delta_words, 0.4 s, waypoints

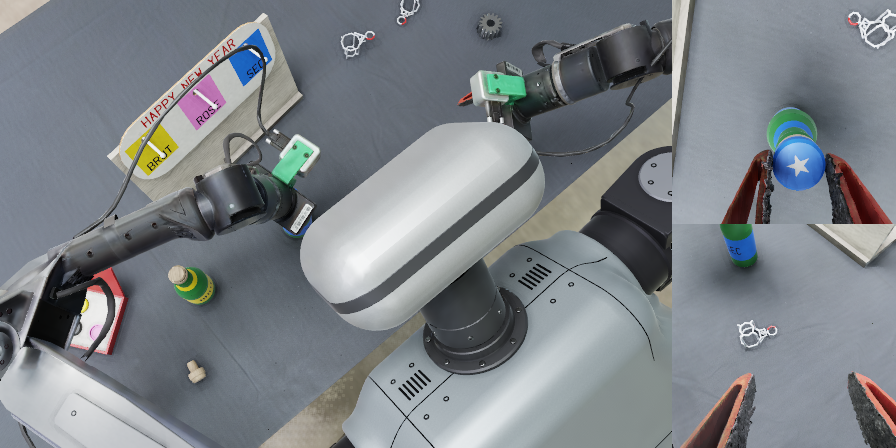R 201 868 372, -71 71 -4, -7 -1 100, 47. L -69 892 258, 21 93 30, 81 0 -58, 27. Camera 1064, 0 97 24, 100 0 0

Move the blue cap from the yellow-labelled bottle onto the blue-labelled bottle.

R right 0 tipaway 0 open 1 L left 1 down 2 open 19
